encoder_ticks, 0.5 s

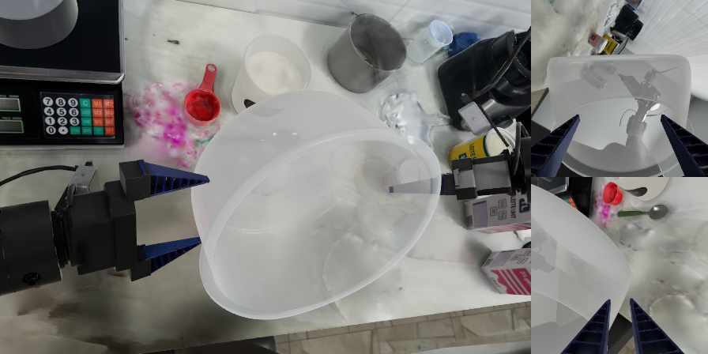R joints -13 -103 19 -125 -132 46 -89, 273 -195 234, 13 65 -75, 22 -75 -62, 27. L joints 14 43 4 -114 127 70 57, 242 117 234, 23 -97 -12, 58 4 82, 103. Camera 152 196 708, 26 -33 -91, -8 -94 32
1904,877,2267,625,546,2577,1041,27,2209,2532,2089,755,3492,2842,2692,103

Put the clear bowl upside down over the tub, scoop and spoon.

1889,892,2264,626,539,2591,1041,30,2200,2524,2091,758,3500,2850,2703,103
